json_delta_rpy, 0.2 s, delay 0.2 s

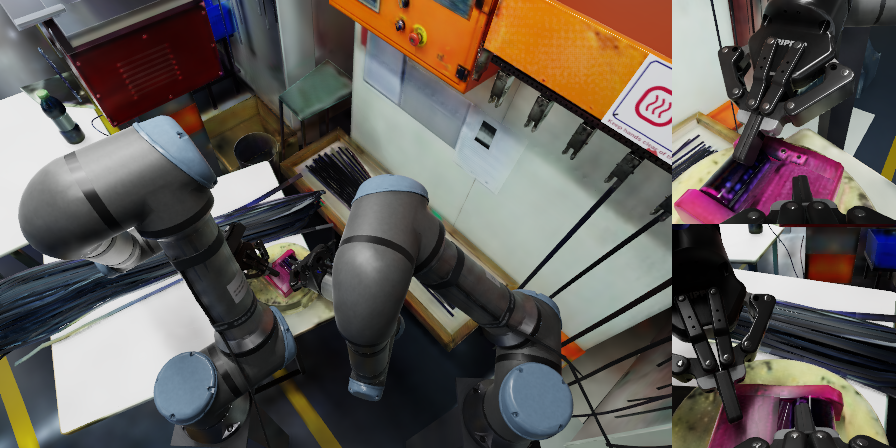R 360 171 108, 55 66 -50, 77 -64 0, 0. L 333 219 103, -22 -84 -50, -97 26 0, 1. Camera -141 32 1084, 54 2 -84, 4 -100 -1

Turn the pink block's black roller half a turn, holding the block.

{"right": {"position": {"x": 0.3, "y": 0.2, "z": -2.2}}, "left": {"position": {"x": 0.0, "y": -1.1, "z": -0.7}, "grip": 0.00}}
